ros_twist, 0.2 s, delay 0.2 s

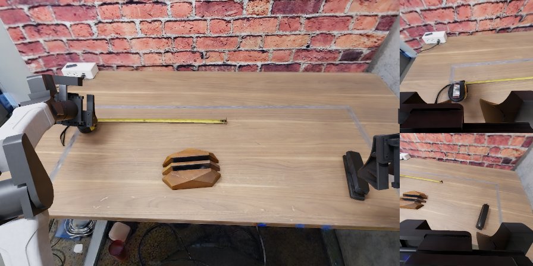R 321 -333 198, 76 13 -64, 17 -98 0, 59. L 601 441 73, 79 -2 -61, -6 -100 -4, 71. Camera 26 22 624, 69 3 -72, 3 -100 -2

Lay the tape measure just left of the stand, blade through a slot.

right_twist: {linear: {x: 0.000, y: 0.000, z: 0.000}, angular: {x: 0.00, y: 0.00, z: 0.00}}
right_gripper: {position: 0.058}
left_twist: {linear: {x: 0.013, y: 0.026, z: -0.008}, angular: {x: -0.02, y: -0.02, z: 0.09}}
left_gripper: {position: 0.071}
